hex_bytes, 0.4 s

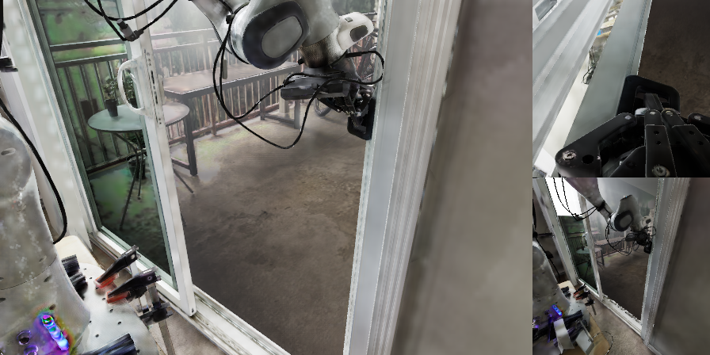R 188 240 724, 47 84 27, -74 21 64, 0. Camera 508, -1 46 89, 100 3 0

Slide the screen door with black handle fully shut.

79D7FA84A800800800FF0
